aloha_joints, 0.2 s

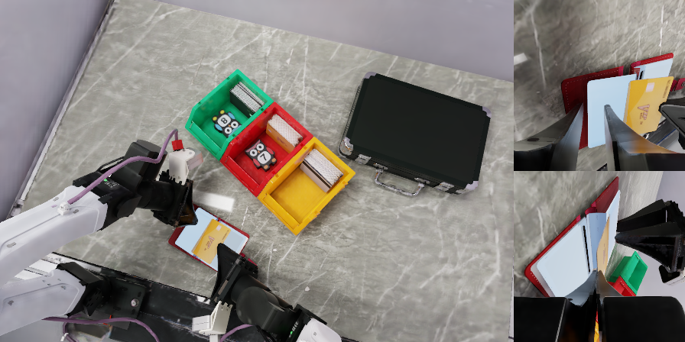R joints 74 107 26 51 -1 -89, 146 76 39, 24 84 -48, 13 46 88, 1. L joints -16 82 32 -19 28 -11, 207 167 25, 19 -54 -82, -22 -84 50, 24. Camera 143 -4 766, 26 7 -96, 27 -96 0
[-0.277, 1.436, 0.550, -0.324, 0.489, -0.186, 0.29, 1.287, 1.863, 0.457, 0.884, -0.009, -1.557, 0.01]

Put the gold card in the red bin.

[-0.285, 1.454, 0.547, -0.307, 0.478, -0.183, 0.28, 1.287, 1.763, 0.377, 0.859, -0.008, -1.554, 0.00]
